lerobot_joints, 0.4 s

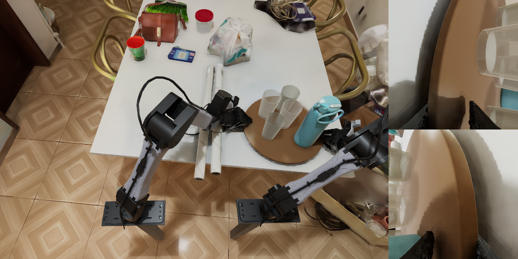R joints -65 135 89 -70 -59 -48, 283 -484 29, 68 57 -47, -14 -53 -84, 33. L joints -41 132 74 22 34 -58, 354 -203 24, 14 -87 -48, -10 -49 86, 32. Camera -159 36 842, 50 -2 -86, -2 -100 1
{"right_j1.pos": -64.5, "right_j2.pos": 134.8, "right_j3.pos": 89.4, "right_j4.pos": -70.0, "right_j5.pos": -58.6, "right_j6.pos": -48.3, "right_grip.pos": 35, "left_j1.pos": -40.8, "left_j2.pos": 131.6, "left_j3.pos": 74.4, "left_j4.pos": 21.8, "left_j5.pos": 33.9, "left_j6.pos": -57.6, "left_grip.pos": 34}

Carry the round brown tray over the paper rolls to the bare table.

{"right_j1.pos": -64.5, "right_j2.pos": 135.1, "right_j3.pos": 90.0, "right_j4.pos": -71.2, "right_j5.pos": -59.0, "right_j6.pos": -48.7, "right_grip.pos": 26, "left_j1.pos": -41.2, "left_j2.pos": 131.5, "left_j3.pos": 74.4, "left_j4.pos": 23.5, "left_j5.pos": 33.7, "left_j6.pos": -57.3, "left_grip.pos": 20}
